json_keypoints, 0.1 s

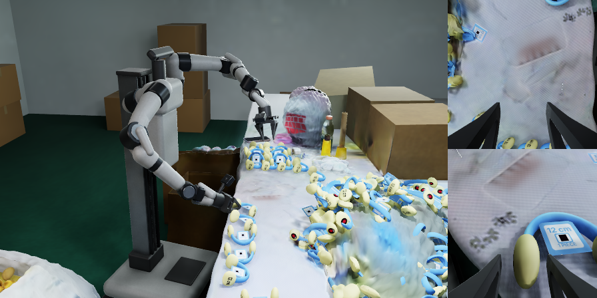R 403 -165 26, 48 73 -49, 85 -53 5, 43. L 483 35 268, 21 -19 -96, -98 -4 -21, 43. Camera 881 -1586 820, -33 88 -34, 94 35 0
{"right": {"points": [345.6, -251.7, 84.8, 376.9, -148.0, 24.4, 429.9, -181.1, 27.6]}, "left": {"points": [457.8, 58.2, 382.8, 452.1, 33.6, 261.2, 514.1, 36.0, 274.4]}}

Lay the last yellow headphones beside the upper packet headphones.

{"right": {"points": [342.3, -254.1, 93.8, 373.4, -150.3, 33.2, 427.4, -184.3, 36.4]}, "left": {"points": [458.0, 58.5, 382.6, 451.9, 33.9, 261.0, 514.6, 36.3, 274.3]}}
